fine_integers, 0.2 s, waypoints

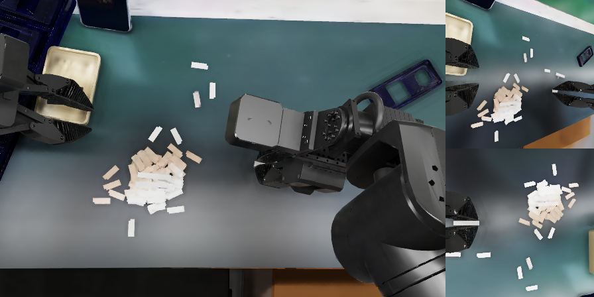R 289 -303 30, 5 33 -94, 99 -16 0, 5. L 340 -72 57, -3 -66 -75, -100 4 0, 21. Camera 156 -209 850, 18 -5 -98, 1 -100 5
28908,-30314,2992,-22046,-18857,-3786,544,33979,-7235,5690,17667,-18340,6601,2078

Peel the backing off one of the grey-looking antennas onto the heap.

28736,-29994,3072,-21739,-18784,-4152,0,33314,-8273,5633,17446,-18108,6869,2162
